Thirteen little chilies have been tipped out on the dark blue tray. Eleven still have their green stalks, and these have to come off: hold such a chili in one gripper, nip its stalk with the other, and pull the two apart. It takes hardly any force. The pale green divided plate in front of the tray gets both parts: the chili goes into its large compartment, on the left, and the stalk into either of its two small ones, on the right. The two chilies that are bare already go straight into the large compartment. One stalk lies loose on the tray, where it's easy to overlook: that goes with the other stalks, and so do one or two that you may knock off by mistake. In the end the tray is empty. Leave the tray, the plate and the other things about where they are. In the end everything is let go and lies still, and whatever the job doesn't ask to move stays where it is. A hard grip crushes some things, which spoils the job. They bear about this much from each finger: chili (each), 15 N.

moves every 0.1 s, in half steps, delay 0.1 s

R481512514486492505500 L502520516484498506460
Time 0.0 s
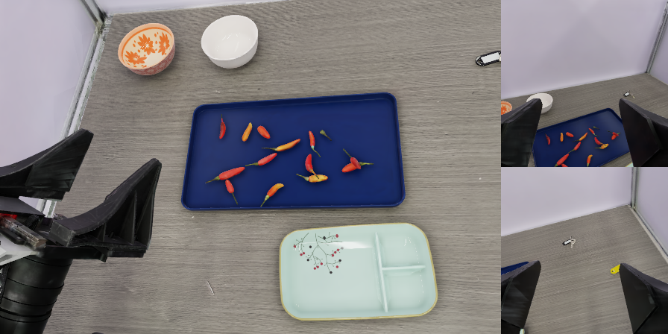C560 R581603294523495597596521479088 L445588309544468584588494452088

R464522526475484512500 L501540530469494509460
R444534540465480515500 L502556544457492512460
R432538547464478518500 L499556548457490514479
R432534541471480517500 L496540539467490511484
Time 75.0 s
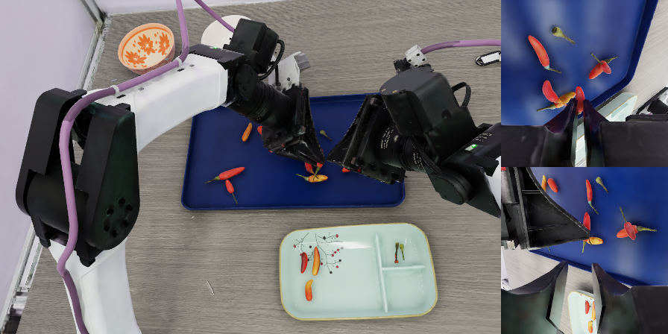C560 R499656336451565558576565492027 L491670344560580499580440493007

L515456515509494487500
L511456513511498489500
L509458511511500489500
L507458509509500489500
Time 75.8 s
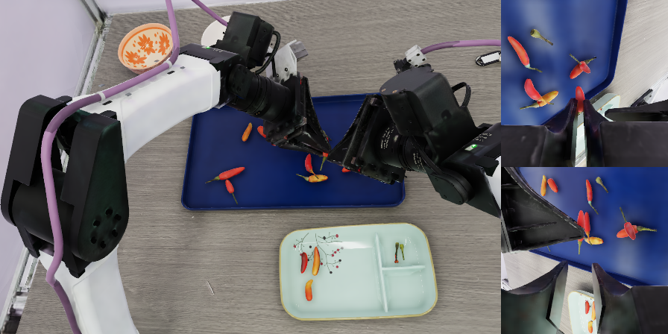C560 R499656336451565558576565492027 L494663345565576504576435494007

L498508498
L498508498
L498508498
L498508498
L498508498
L498508498
L498508498
L498508498
L498508500
L498508498
L498508498
L498506498
L498506500
hold
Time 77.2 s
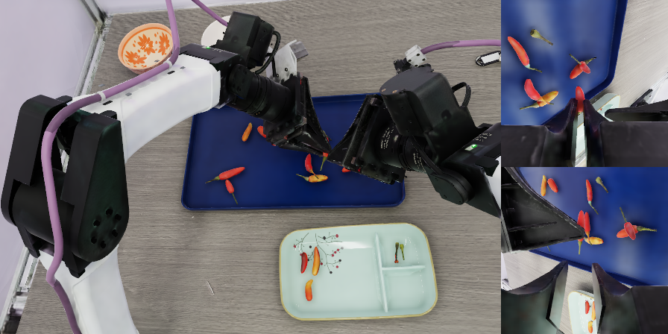C560 R499656336451565558576565492027 L494664345565576504576435494007

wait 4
R492510499
R482520500
R474530499
R468540499
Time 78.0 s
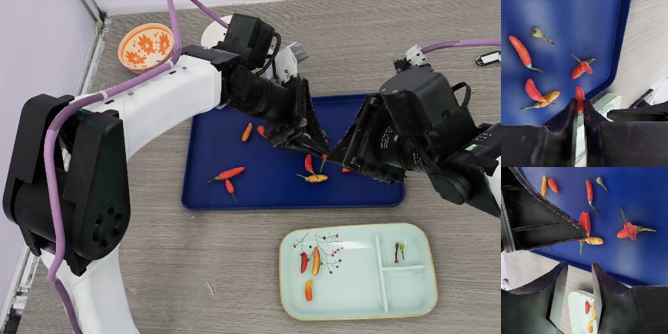C560 R498656336450564558575565493027 L493665345565576503576435495007

R466550501
R470554505
R477548508
R483536510
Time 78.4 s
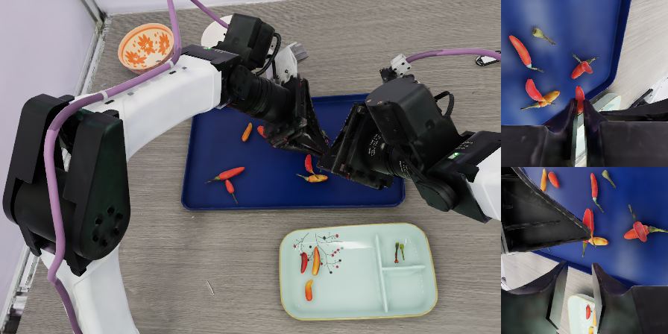C560 R494660335449565557576565494027 L493665345565576503576435495007

R481528512
R481526512
R479530512
R477530512
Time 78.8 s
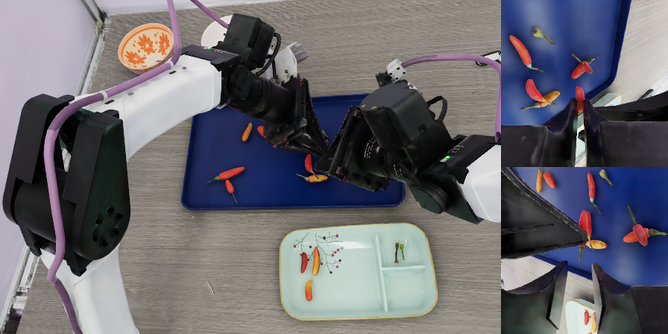C560 R493663336450565557576565493027 L493665345565576503576436495007

R477528512
R481520512
R485516512
R487514511
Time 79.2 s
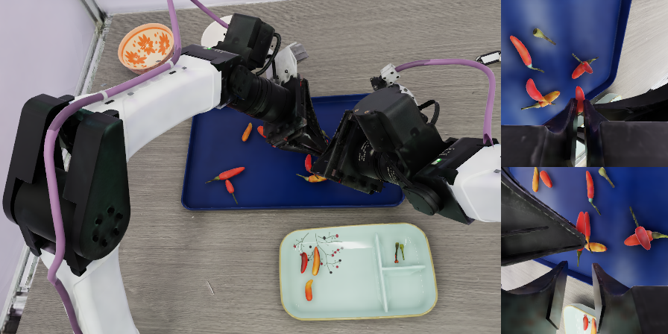C560 R492664336450565557576564493027 L493665345565576503576436495007

R487514509
R489516509
R489516507
R490516505
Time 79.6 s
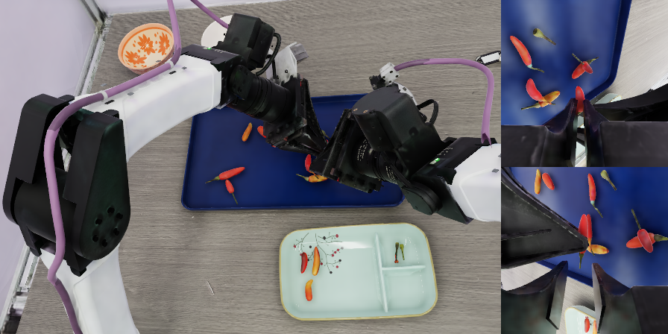C560 R491665337450565557576565493027 L493665345565576503576436495007

R494508503
R498500504
R498496504
hold
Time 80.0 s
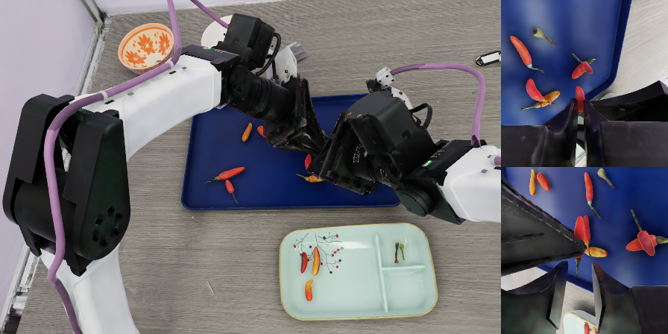C560 R490666337451565557576565492027 L493665345565576503576436495007

hold
hold
hold
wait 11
R502502498500500498472 L500498500
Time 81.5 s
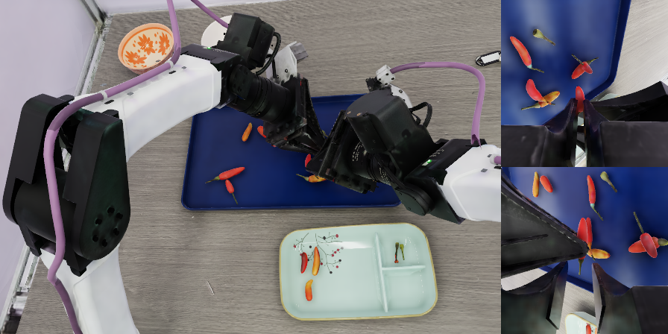C560 R490666338451565558576565492027 L493664345565576504576436495007

R502502498500500498472
R502502498500500498483
hold
hold
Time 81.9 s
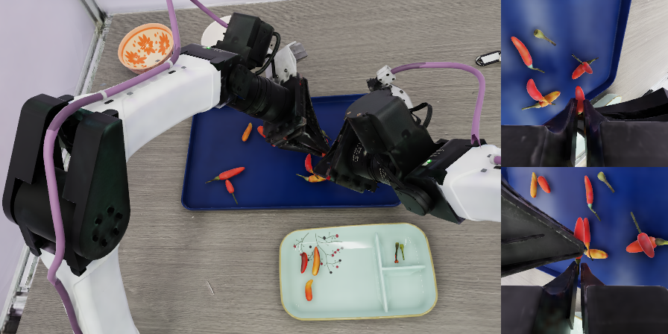C560 R490666338452565558576564491003 L493664345565576504576436495007

hold
R497498494
R495498490
R494500482 L502498500
R492500477 L502498502
R489496469 L504494504
R488490463 L505488506
R510482455 L493480489
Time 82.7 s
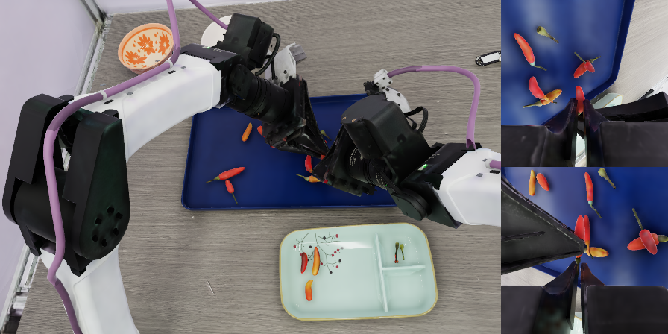C560 R489667335452566558577563492003 L493664345564577504577436495007

R536468452 L479478468
R562458454498502496497 L473484432500502504500
R570452451493500489497 L473486408501502512500
R572464455488498483497 L481492407504500516500
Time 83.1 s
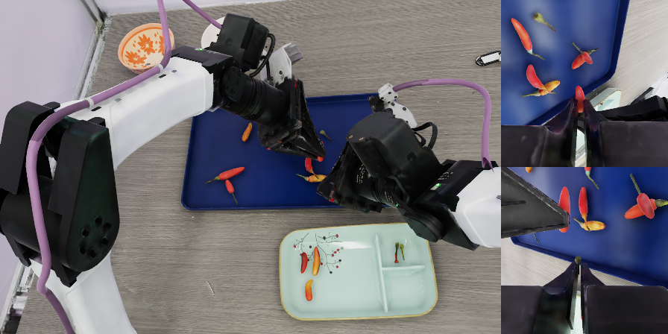C560 R492662328451566557578563493003 L490661340563577505577437495007

R581488444483496473497 L489502405506500522500
R588508433481494468497 L492512398505500526500
R585516427479494466497 L491518404503498526500
R589520423479494466497 L487518409505496526500
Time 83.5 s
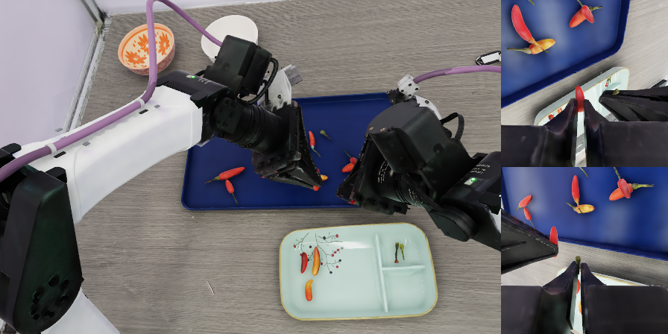C560 R501658321457573552583555492003 L490659326556583506583444491007

R591522425478494464497 L485520407505492528500
R589526427481496466497 L483522407503492528500
R581540428480496464497 L483524405503492530500
R571554427480496462497 L479526406503492530500
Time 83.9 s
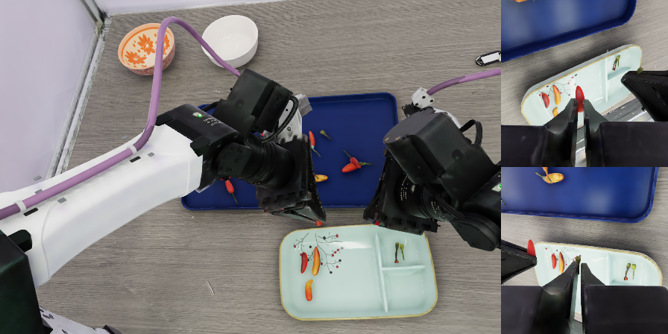C560 R509659313464582545590544492003 L490658313548587510587453489007

R561558430482496464497 L475532408501490532500
R549562445487496471497 L474542414501490532500
R539558464492498479497 L473548428501490530500
R532552481495502486497 L470554441501490528500
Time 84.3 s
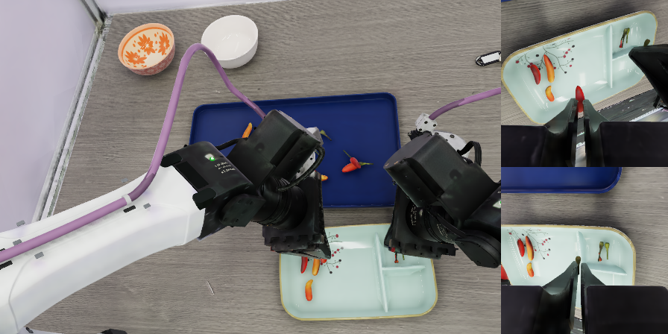C560 R514666306472588539594533492003 L490659301540591512591461488007

R521546492497502490497 L469552449501490526500
R516538496499502492497 L472542463502490520500
R514526499501502494497 L476540476502492516500
R514518499 L477540486501494512500
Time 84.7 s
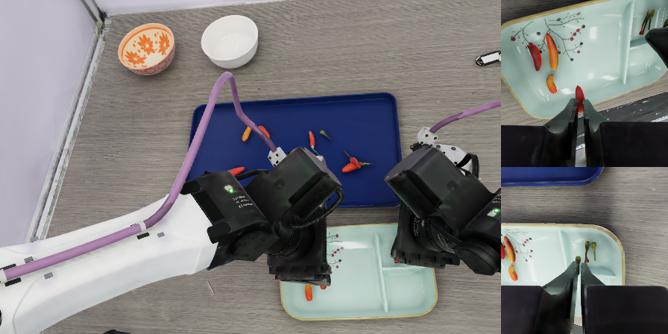C560 R516671304475589538595530491003 L489664294532594513595470490007

R514514499 L479540492501496510500
R514514497 L483542494503498508500
R514514497 L485542493503498506500
R516514494499502494497 L487544495503498506500
